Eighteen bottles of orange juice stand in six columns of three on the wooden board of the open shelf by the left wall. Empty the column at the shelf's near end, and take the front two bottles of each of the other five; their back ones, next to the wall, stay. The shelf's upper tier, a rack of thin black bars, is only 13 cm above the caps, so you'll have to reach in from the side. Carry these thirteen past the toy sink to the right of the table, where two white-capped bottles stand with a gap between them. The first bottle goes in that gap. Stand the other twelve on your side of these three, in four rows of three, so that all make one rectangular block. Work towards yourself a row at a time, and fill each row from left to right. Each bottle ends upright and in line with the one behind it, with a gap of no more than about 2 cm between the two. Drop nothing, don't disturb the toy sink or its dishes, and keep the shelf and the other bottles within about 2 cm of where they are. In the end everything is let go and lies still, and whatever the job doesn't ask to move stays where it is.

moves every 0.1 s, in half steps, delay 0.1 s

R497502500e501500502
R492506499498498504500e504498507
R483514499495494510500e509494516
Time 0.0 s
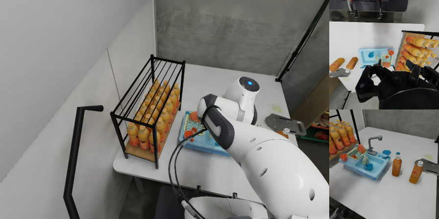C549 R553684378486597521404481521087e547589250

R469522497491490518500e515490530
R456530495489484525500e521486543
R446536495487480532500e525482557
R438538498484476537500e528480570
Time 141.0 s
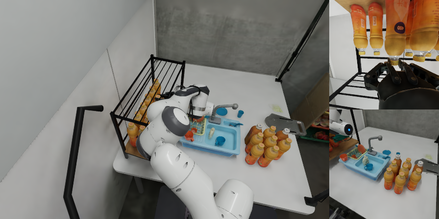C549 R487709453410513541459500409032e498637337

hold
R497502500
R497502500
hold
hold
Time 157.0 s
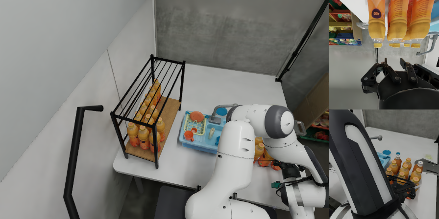C549 R660727370523510597403500523052e578629345

R502504499
R502504499
R502504499
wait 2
R495502507500496500500e497506505
R477500525500490500500e482506510
R446496554499482498500e460506521
R406492587499470498500e431508532
R363488616497458500500e400510540
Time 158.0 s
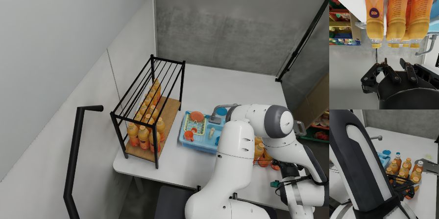C549 R656726375519510598402500519052e574629346

R323484631497448500500e371512543
R289480634496440501500e348514540
R260478625494434500500e328518532
R235476611493428501500e315520520
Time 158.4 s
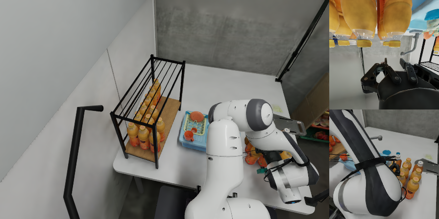C549 R628724397493509599400501492052e558629350

R308482568493448501500e361520512
R297480554493446501500e355522499
R276474542494440502500e348522484
R234470536494432502500e328522467
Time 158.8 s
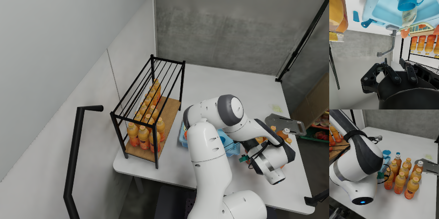C549 R595721410465510593407502464052e535629351

R297478520491448502500e362520470
R285478506490446501500e355522455
R277474487492442499500e356522441
R256468471493436501500e350522425
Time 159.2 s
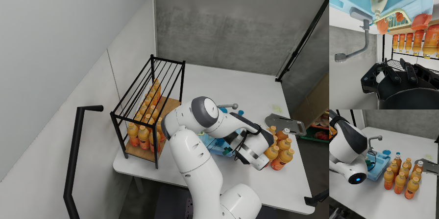C549 R560718415440511579420502440052e515630344

R250468458492434499500e351522411
R264470443493438498500e361522403
R295472435492444496500e380522405
R334474434493454498500e404522414
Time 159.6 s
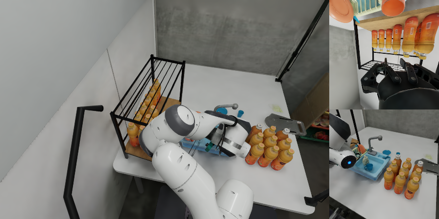C549 R520714409417512555445502417052e496632332

R379478440493464498500e428520430
R423480455493474498500e452518452
R463484468494484500500e470516473
R486484480493490501500
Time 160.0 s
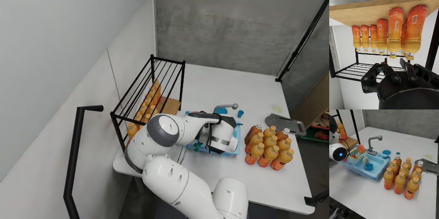C549 R508713404412513546454502411052e489633324

R496486485493492501500
R497486487494492502500
R495486488496492501500
R495488488496494501500
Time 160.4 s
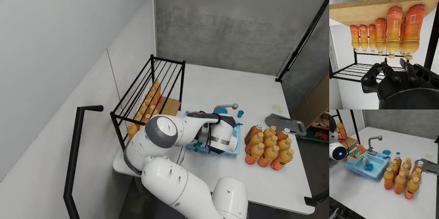C549 R508713403411513545455502411052e488633324

R495490491494494500500
R495494494
R493498495
R495502497
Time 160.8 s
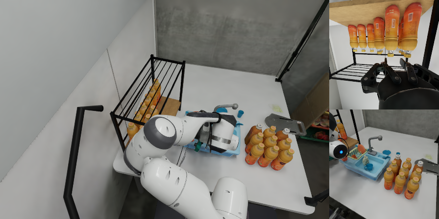C549 R508711402410514542457500410052e487634324

R496502498
hold
hold
hold
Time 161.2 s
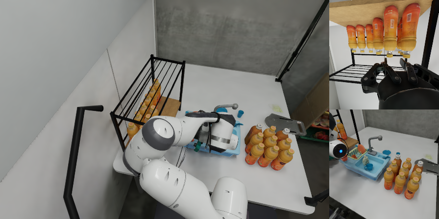C549 R507712402410515541458500409052e486635322

hold
R477502517
R451506531501500502500
R428510545
R420512552
R424510549
R443504541501504504500
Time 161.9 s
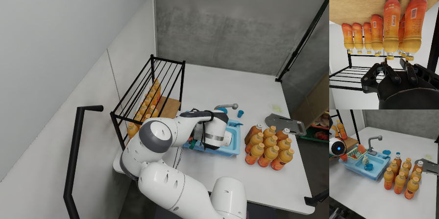C549 R497713406409515539461500408052e484635320

R459500535501506504500
R467498533502506506500
R475498529501508504500
R478498527501508504500e518464500
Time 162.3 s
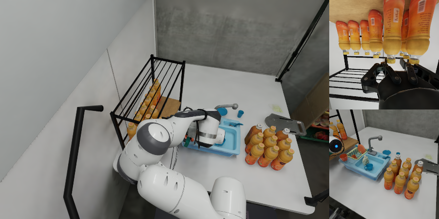C549 R492714409409515538461500408052e483634318

R482498523501508504500e520466502
R487496519501506504500
R490496516503506503500
R493500514503506503500
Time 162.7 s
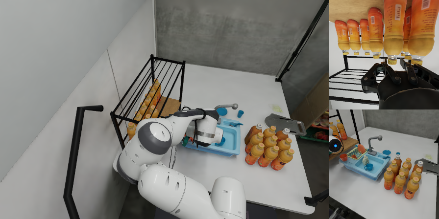C549 R490713410409514539461500408052e484633317

R493500514503506503500
R493502514501506502500
R495498512503504503460
R498496510504504502460
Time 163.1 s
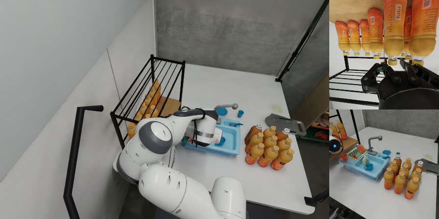C549 R489714411409514540459499409048e484632317

R501496507504502502460
R504498505503502500460
R504500502501500502468
R503500500500500500468
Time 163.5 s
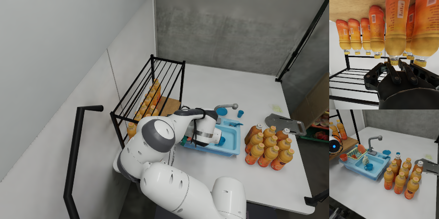C549 R489713412410513541458500409031e485630318

R502500499500500500468
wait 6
R503484497
R506468498
R506468498
R503470497
R498472494
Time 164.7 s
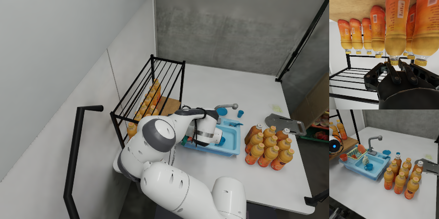C549 R491712412410513542457500410031e486629318

R494476492
R491476492
R492476494
R492476494
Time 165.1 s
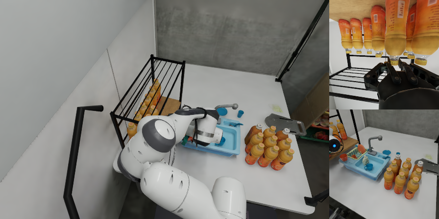C549 R491712412410514542458501409031e485629317

R496482495
R497486497
R499492498
R500494500
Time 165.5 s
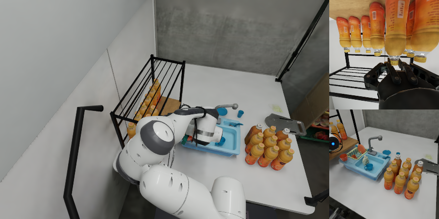C549 R490710411410514541458500409031e485628315

hold
hold
hold
hold
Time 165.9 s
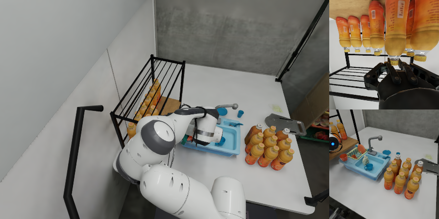C549 R490709411410513541458500409031e486627315

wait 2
R527474485
R552446469
R580420448501504502490
R595406436503508503490
R590422429503510503490
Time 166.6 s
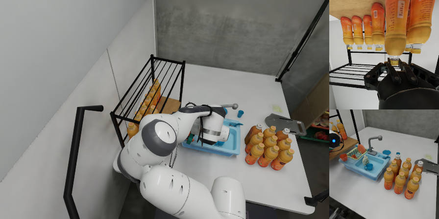C549 R503700405411515544456500410031e487624314

R578442431503512503490
R568458435503510503490
R542472454503506500490
R545484460504506499490
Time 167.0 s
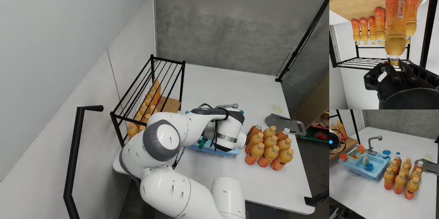C549 R515695397414514550449497414031e489621313

R550492463506508498490
R565498459507510496490
R555498469509508498490e513506528
R567502474510510497490e519508541
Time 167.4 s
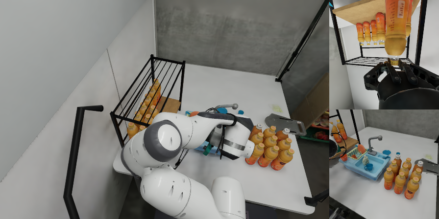C549 R522696391417514554445496417031e490620315

R574506479509512495490
R584510482509516495490
R565506487509512495490
R569512489509512495490
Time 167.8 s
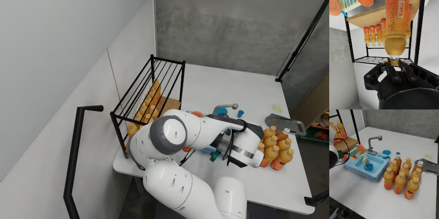C549 R534698387423514563436496423031e495620322

R572518492509514495490e540518563
R582524491509516495490e549522571
R567518493507512496490
R573516493507514496490
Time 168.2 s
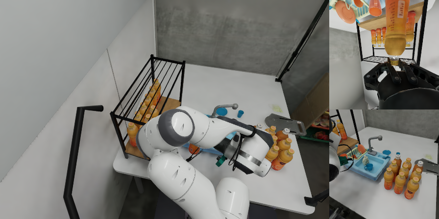C549 R545702385430514570429496429031e501621329

R576518494507516496490
R586522493508518494490
R569516494508514494490
R574516495506514495490
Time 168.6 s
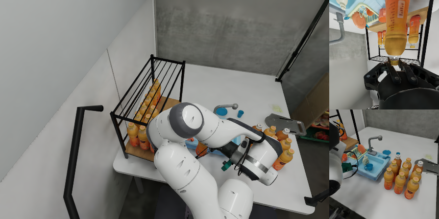C549 R555704383436513576423496436031e508622335

R580518495506516495490
R589524493505518493490e549554564
R576520496505514493490e536556556
R580522495504514492490
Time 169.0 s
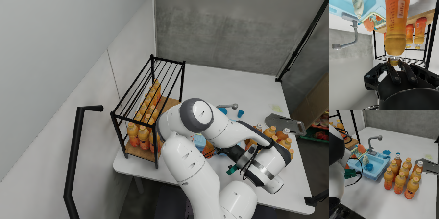C549 R566706382445512582417496445031e516624341

R584526494504516492490
R594530494504518492490
R577524495504514492490
R581524494505514493490e548562548
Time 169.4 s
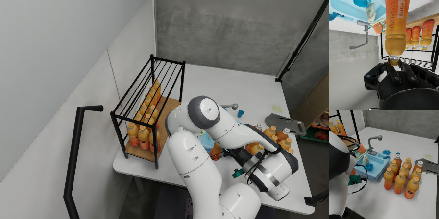C549 R577710380453513587412496453031e523627347

R586524493505516493490e550566547
R593530489504518492490
R576528491502512493490
R579530488500512494490
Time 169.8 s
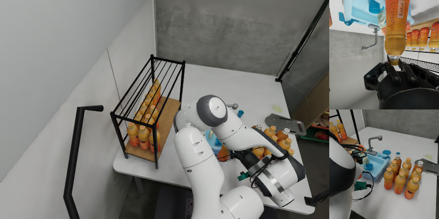C549 R588713378462513592408498462031e531631351

R585532489502514496490
R593538487502518496490
R576532488502514496490e550562531
R579536485500514497490e551566530
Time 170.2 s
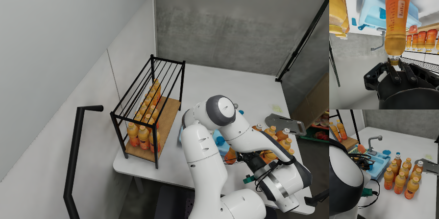C549 R601716376471513595404499471031e540635354

R582542486500514497490
R588548483499516498490
R572540486500512500490
R577544482500514500490
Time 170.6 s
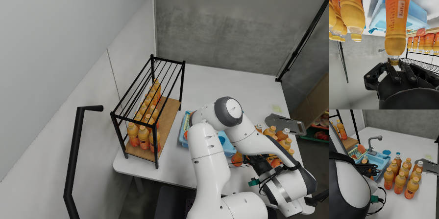C549 R611721374479513597402500479031e549640356

R581550484500516500490
R590556482499518498490e564558511
R574552485497514500490e550552510
R572556483497514500490
